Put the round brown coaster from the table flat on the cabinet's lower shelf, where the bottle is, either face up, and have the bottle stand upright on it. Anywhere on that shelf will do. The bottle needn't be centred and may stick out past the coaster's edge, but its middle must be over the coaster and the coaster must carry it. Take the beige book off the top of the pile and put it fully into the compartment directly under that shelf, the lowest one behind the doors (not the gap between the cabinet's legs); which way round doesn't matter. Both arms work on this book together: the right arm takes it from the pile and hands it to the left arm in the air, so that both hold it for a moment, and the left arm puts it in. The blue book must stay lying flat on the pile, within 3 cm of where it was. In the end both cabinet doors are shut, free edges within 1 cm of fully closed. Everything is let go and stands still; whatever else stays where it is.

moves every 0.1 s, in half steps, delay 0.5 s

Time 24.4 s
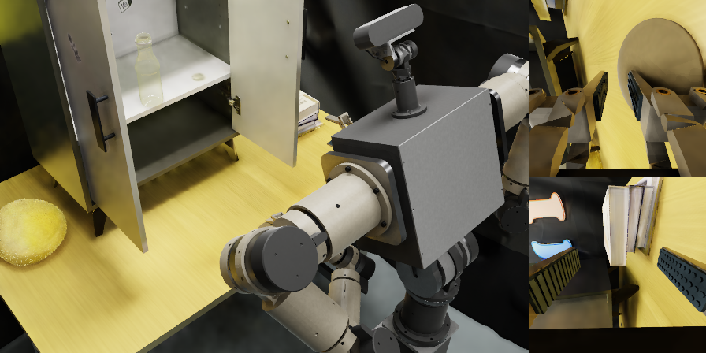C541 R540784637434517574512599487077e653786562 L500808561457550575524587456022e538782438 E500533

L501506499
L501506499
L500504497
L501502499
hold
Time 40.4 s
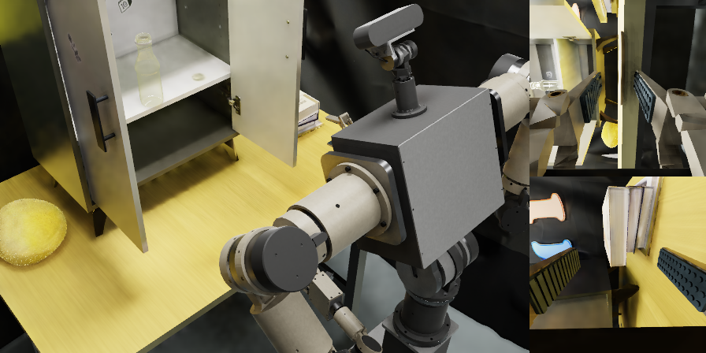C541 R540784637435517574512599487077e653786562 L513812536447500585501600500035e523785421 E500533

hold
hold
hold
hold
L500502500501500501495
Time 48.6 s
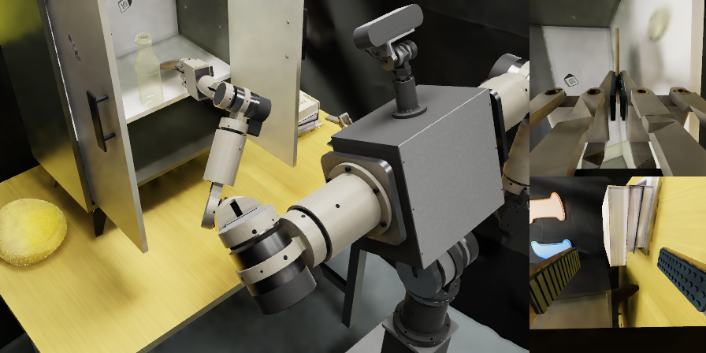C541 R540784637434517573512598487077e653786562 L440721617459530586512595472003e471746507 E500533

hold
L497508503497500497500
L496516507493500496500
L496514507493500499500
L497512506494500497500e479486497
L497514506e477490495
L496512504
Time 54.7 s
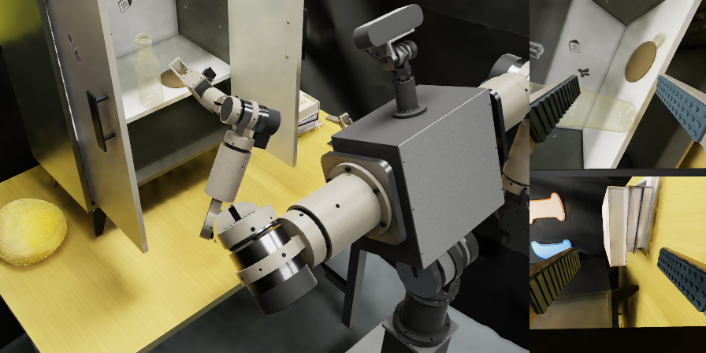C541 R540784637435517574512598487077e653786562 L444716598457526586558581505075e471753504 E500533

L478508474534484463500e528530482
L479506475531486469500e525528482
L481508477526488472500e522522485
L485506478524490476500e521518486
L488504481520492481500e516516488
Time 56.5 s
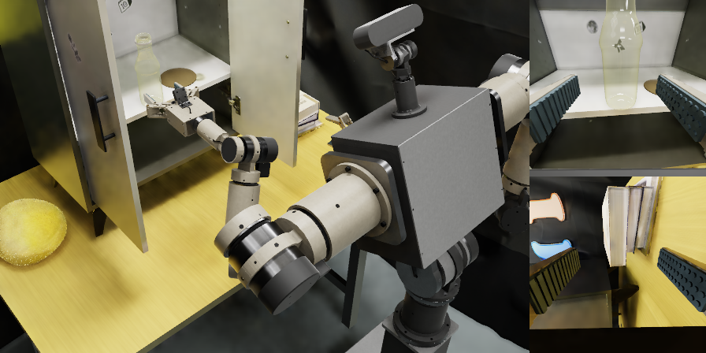C541 R540784637435517574512598487077e653786562 L431718586440505580580500560075e485771493 E500533

L489502515e459490495
L484502521e449486494
L482498519
L485500519
L491502510
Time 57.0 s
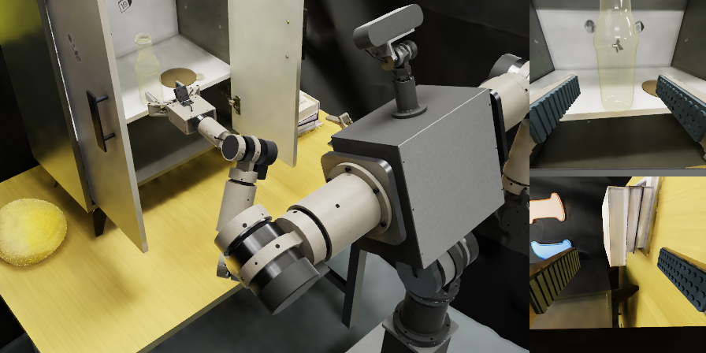C541 R540784637435517574512598487077e653786562 L432718588440505580580500560075e479770493 E500533

L492502509e472490496
L489502515e466486496
L486498515
L488500513
L492500512
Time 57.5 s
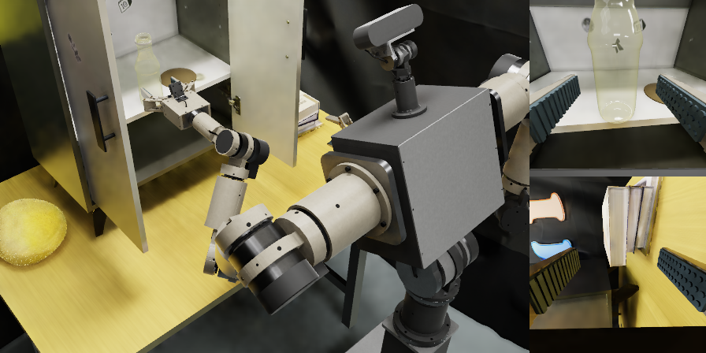C541 R540784637435517574512598487077e653786562 L428719593440505580580500560075e471767492 E500533

L493500510
L493500507e486492498
L493500507e483492498
L493500507
L495502506
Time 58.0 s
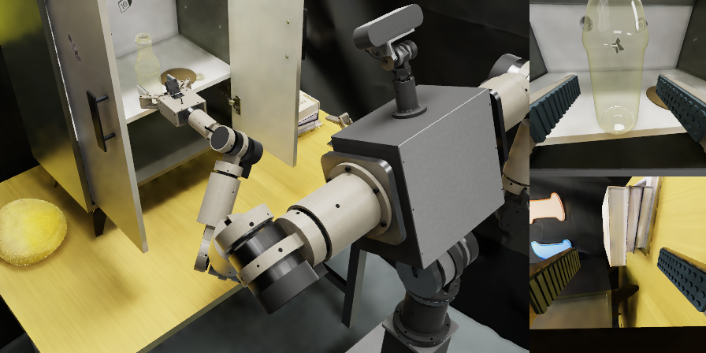C541 R540784637434517574512598487077e653786562 L425719597440505580580500560075e467764492 E500533

L495502506
L495500506
L495500506
L496500504
L496500504
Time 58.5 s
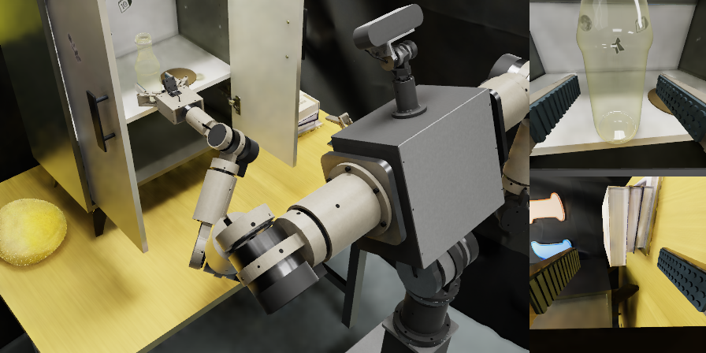C541 R540784637434517574512598487077e653786562 L424719599440505580580500560075e465763493 E500533

L496500504
L497500503
L499500504
L499500504
L497500503
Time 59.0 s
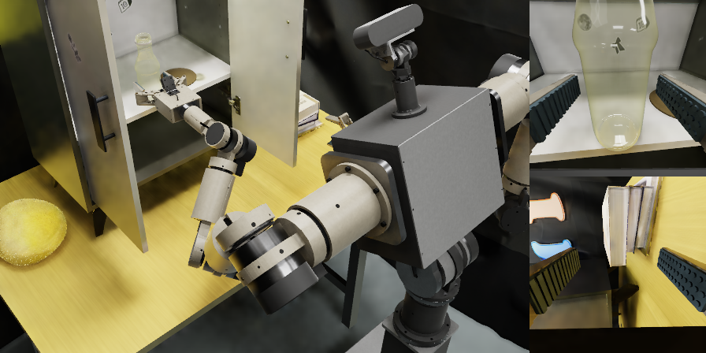C541 R540784637434517574512598487077e653786562 L422719600440505580580500560075e464762493 E500533

L496500504
L496500504
L497500503
L497500503
L497500503
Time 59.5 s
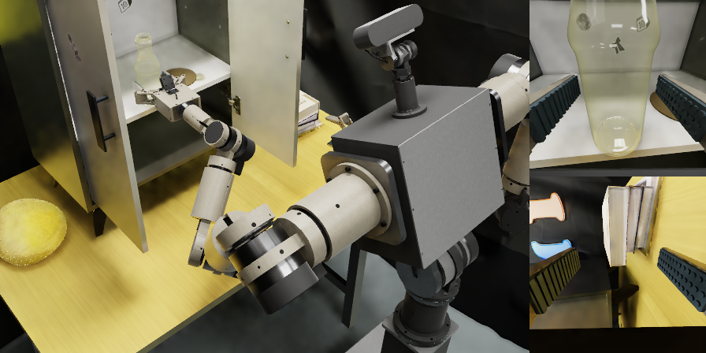C541 R540784637434517574512598487077e653786562 L422719601440505580580500560075e464761493 E500533

hold
hold
hold
hold
hold
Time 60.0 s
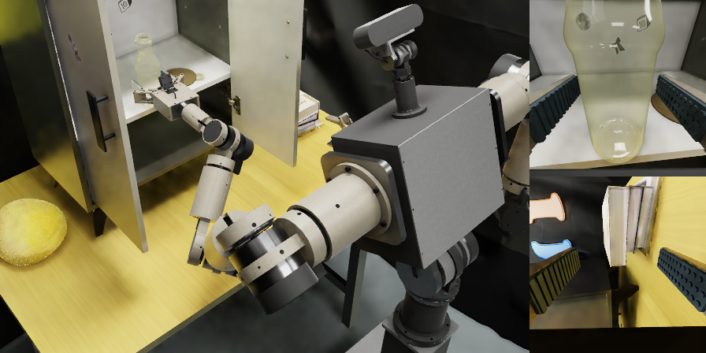C541 R540784637434517574512598487077e653786562 L421719602440505580580500560075e464761494 E500533

L499502501500500500494
L500502500500500500494
L500500500500500500489
L500500500500500500489
L500500500500500500489
L500502500500500500489
L500500500500500500489
L500500500500500500489
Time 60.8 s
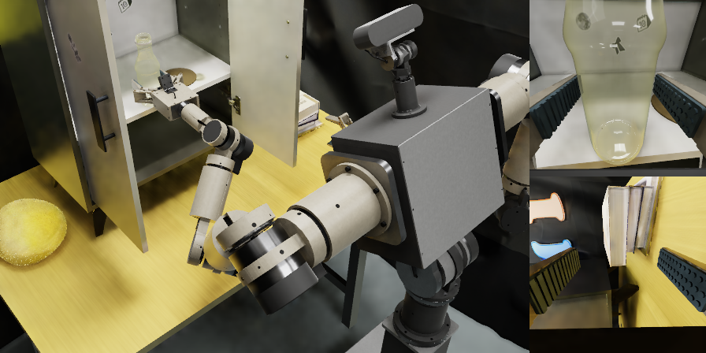C541 R540784637434517574512598487077e653786562 L421719602440505580580500560069e464761494 E500533

L500500500500500500494
L500500500500500500494
L500500500500500500494
L500500500500500500504
hold
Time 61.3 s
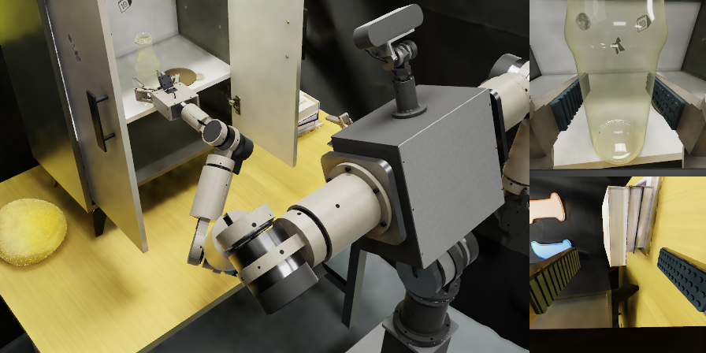C541 R540784637434517574512598487077e653786562 L421719602440505580580500560059e464761494 E500533

hold
L500488500
L500476500
L500472500
L500476500
L500488500
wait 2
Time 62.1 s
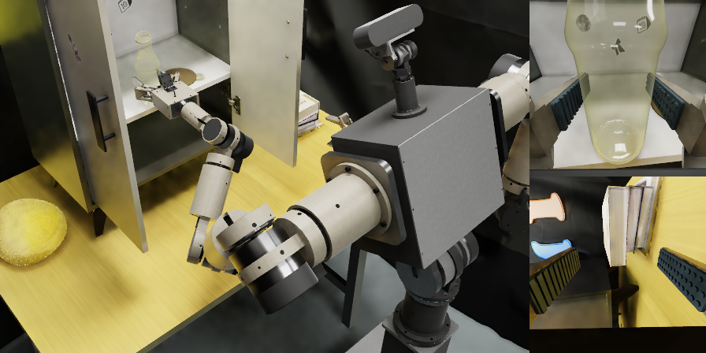C541 R540784637434517574512598487077e653786562 L421717602440505580580500560059e464760494 E500533

hold
L505500513
L509500522500502500500
L511500524
L511502524500504500500
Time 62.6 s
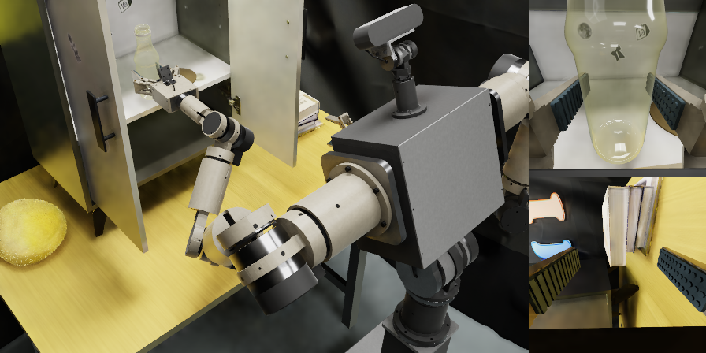C541 R540784637434517574512598487077e653786562 L421714602440505580580500560059e463757496 E500533

L512500525
L512500525500502500500
L509500519
L508500518501502499500
L509498522501504499500
L511500524
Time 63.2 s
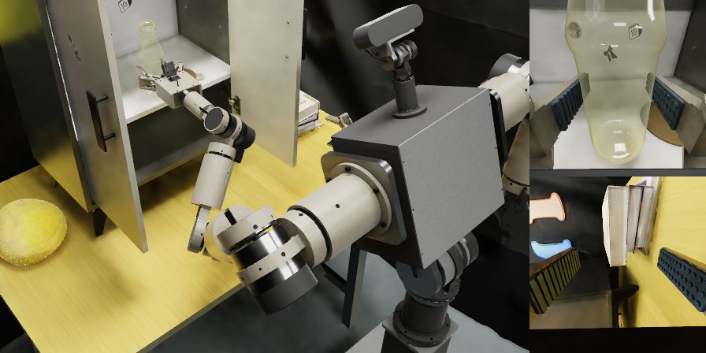C541 R540784637434517573512598487077e653786562 L424714609442505581581500558059e464755499 E500533

L512500525500504500500
L512500525
L511500524
L508498518500502500500
L508498518e492488503
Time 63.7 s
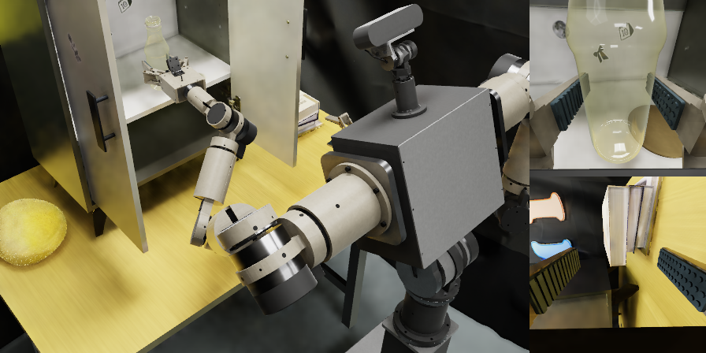C541 R540784637434517573512598487077e653786562 L426714615444505583583500556059e466753501 E500533

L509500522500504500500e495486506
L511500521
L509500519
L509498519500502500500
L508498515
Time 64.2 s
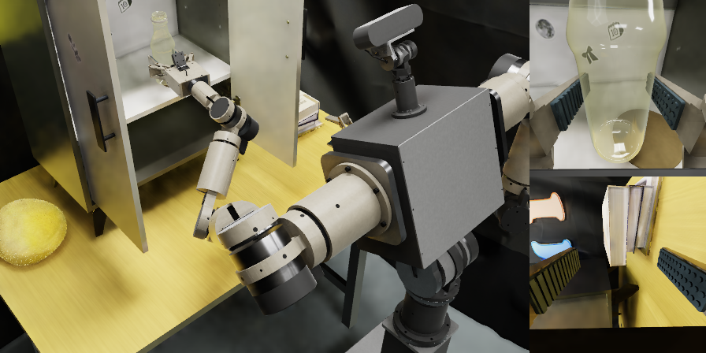C541 R540784637434517573512598487077e653786562 L429714621446505584584500554059e467750504 E500533

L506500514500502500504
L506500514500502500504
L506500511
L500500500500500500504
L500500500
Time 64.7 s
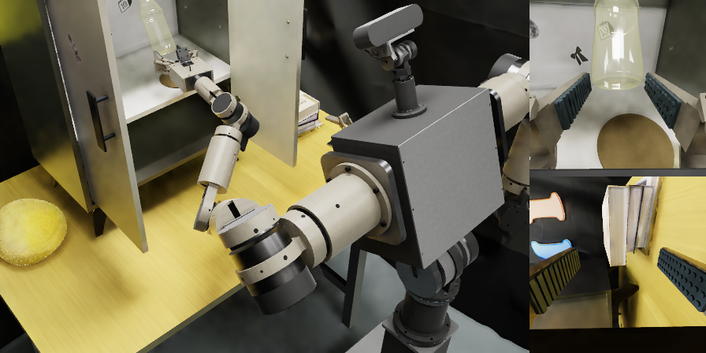C541 R540784637434517573512598487077e653786562 L432714626448505585585500552054e468747506 E500533

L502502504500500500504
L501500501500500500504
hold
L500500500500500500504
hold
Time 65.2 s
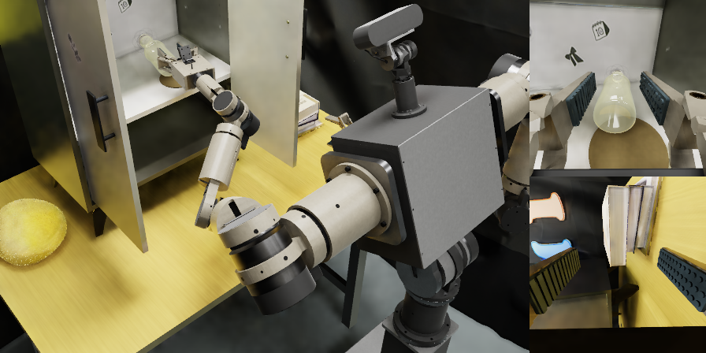C541 R540784637434517573512598487077e653786562 L433714628449505586586500551045e468746507 E500533

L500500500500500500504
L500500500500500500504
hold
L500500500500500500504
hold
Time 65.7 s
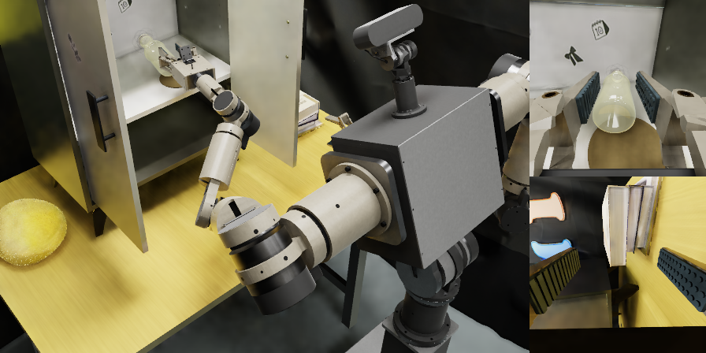C541 R540784637434517573512598487077e653786562 L433714628449505586586500551037e468746507 E500533

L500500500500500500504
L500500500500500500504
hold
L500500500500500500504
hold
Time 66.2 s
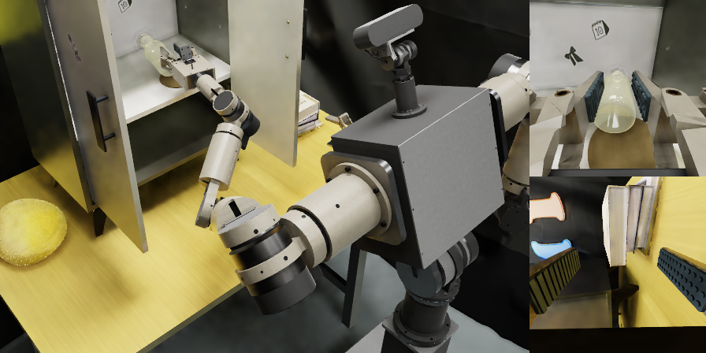C541 R540784637434517573512598487077e653786562 L433714628449505586586500551028e468746507 E500533

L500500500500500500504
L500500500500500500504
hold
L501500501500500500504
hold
